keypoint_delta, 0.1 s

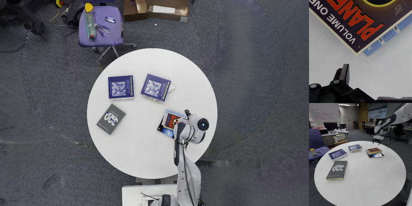R 286 1065 -7, 3 99 12, -51 -9 85, 87. Camera 1168, 0 99 10, 100 0 0

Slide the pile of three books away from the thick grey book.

R485531536527500526475499496
